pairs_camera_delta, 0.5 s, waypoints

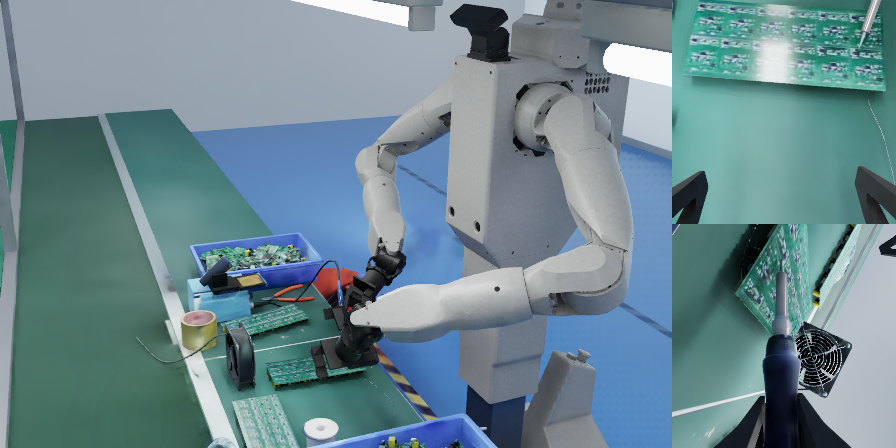R 23 231 1932, -57 64 -51, -2 -63 -77, 19. L 4 309 1678, -24 54 80, 92 -14 37, 90. Base. Camera 961, 0 -94 -34

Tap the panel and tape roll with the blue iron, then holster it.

R: position x=-20 y=-34 z=-10 rotation rx=+0.3 ry=+2.6 rz=+1.2 grip=-19 | L: grip=+1 | base forward=+0 left=+0 turn_left=+0.0
